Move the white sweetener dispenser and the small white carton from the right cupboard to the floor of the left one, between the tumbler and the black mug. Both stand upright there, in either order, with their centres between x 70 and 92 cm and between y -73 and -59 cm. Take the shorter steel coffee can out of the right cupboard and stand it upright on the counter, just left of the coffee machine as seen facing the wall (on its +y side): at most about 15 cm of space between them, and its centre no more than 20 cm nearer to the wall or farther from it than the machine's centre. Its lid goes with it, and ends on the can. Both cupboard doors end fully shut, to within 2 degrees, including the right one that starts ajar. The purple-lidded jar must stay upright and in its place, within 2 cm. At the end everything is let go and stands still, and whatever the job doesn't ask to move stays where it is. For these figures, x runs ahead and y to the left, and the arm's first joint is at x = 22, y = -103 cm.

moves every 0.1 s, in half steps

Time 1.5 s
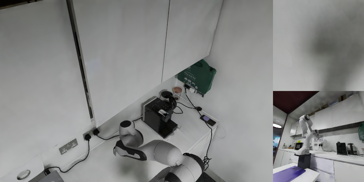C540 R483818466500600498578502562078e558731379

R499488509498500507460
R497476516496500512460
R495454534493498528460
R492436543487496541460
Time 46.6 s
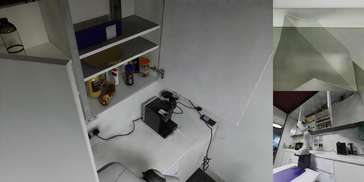C540 R381697436430516569570499571051e512741361

R478498521
R479500518
R483504517
R485504516
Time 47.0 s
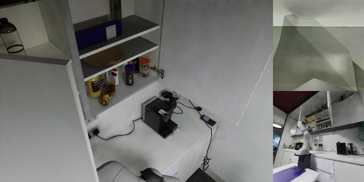C540 R380698438430516569570499571051e510741362

R486510516
R488512515
R490512512
R491512512
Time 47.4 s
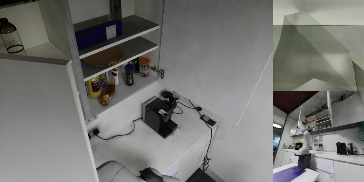C540 R378699438429515569570499572051e509741363

R491510512
R494508513
R495508515
R495506515
R495506515
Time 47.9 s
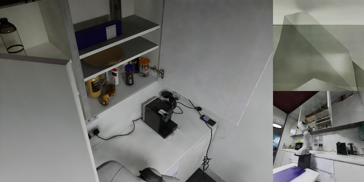C540 R378699439429515569570499572051e509741363

R496508512
R498506507
R501504502
R502504499
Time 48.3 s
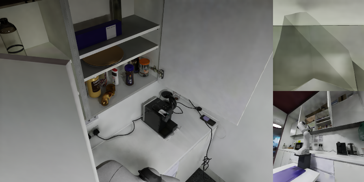C540 R377699440429514569570500571051e508741363

R502504499
R502504499
R502504499
R502504499
R502504499
R502504499
R502504499
R502504499
R502504499
R502504499
R502504499
R502504499500502500516
R502504499500502500516
R502504499500502500512
R501496497
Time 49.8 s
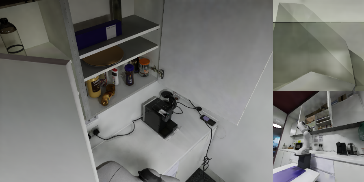C540 R377701440430514570571500571067e508742362

R501490497
R501488497
R502488499
R502488499
R512486487
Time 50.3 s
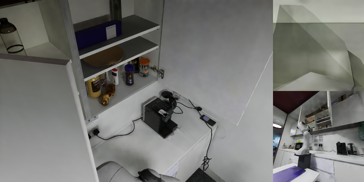C540 R378701440430514571571500570066e508742362

R523486475
R541486460
R556488448495498498500
R573492450492500496494
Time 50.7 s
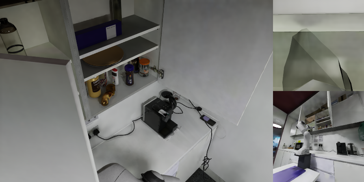C540 R383696435430512570571500571064e512742359

R585494454490500495494
R581498464490500495487
R584502486490500495487
R587506505492500495487
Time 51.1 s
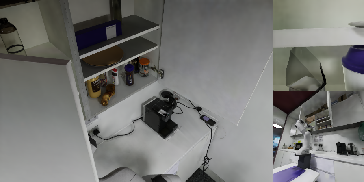C540 R395691430431513571572504570038e522742355

R589508517491500493487
R590512531491500493487
R588516538493500492487
R584518544493500492491
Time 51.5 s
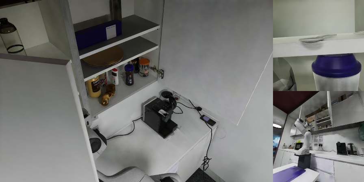C540 R409688435432514572574506567013e530742353

R558526532493498492487
R553528536493498492496
R555528540494498489500
R565526549494500489500
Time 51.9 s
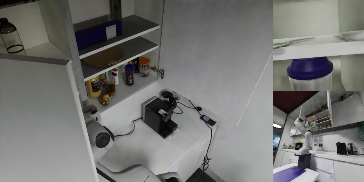C540 R419687441434515574575508565000e535742353

R550526537494498489500
R550528539493498492500
R551530541493498492504
R559530551493500492500
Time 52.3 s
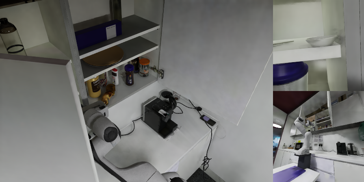C540 R428685448437515576577509563000e538742353

R544530539494498489500
R545530541492498490500
R546530545492498490500
R553530553492500490500
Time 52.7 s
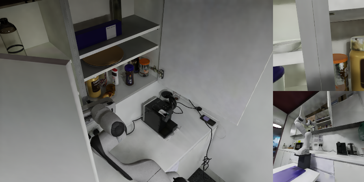C540 R438685456440516578580511559000e541742353

R538532540493498492500
R539532543493498492500
R540532545493498492500
R549532554492500490500
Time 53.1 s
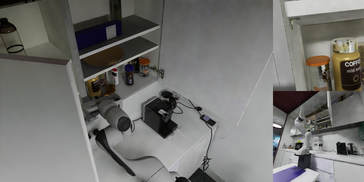C540 R446684463443517580582512556000e542741354

R535532543492498490500
R534532547493498492500
R535532551493498492500
R541532562491500493500
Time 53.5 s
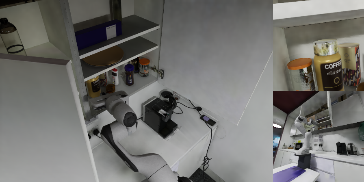C540 R455684470447518583585514552000e543741355

R528530549493498492500
R527530556493500492500
R528530564493500492500
R534528577491504493500e501478532
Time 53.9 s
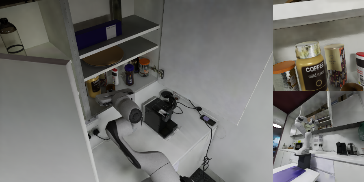C540 R464684477450519585586516548000e544740355

R522528566492502490500
R521526575492502490500
R521526582492504490500
R530524593492508490500
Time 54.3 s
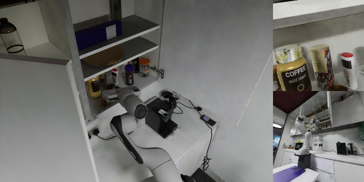C540 R472685484453520586588520543000e544739357

R516522579494506489500
R516520586494506489500
R516516590495508491500
R523514600495510491500
